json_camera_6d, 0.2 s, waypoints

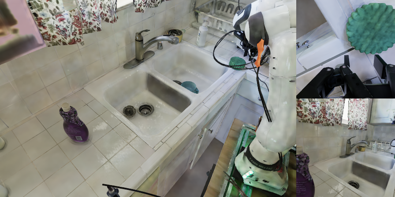R 619 -259 1175, 13 67 73, -29 -68 68, 45. Camera 761, 0 -68 -73
{"arm": {"position": [0.619, -0.259, 1.175], "rotation": [-0.948, 0.298, -0.112, -0.293, -0.677, 0.675], "gripper": 0.045}}

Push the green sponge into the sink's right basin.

{"arm": {"position": [0.635, -0.259, 1.174], "rotation": [-0.957, 0.274, -0.095, -0.262, -0.676, 0.689], "gripper": 0.044}}
